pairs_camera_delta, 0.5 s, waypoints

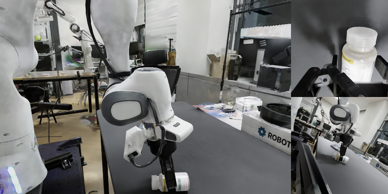R 72 257 555, 18 95 26, -5 -25 97, 67. Camera 410, 0 -97 -25

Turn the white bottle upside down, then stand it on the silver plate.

position x=+2 y=+1 z=+2 rotation rx=+0.0 ry=+0.1 rz=-0.3 grip=-56
